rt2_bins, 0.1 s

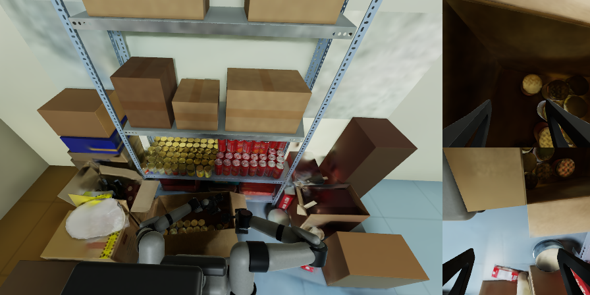R 300 -183 -10, 1 -1 -100, 100 0 1, 89. L 465 -47 -138, 23 -61 -76, -93 -37 1, 58. Camera -108 -69 1038, 70 1 -72, 4 -100 2

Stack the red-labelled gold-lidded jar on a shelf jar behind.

0 128 128 128 128 128 128 2 127 123 119 127 127 127 90
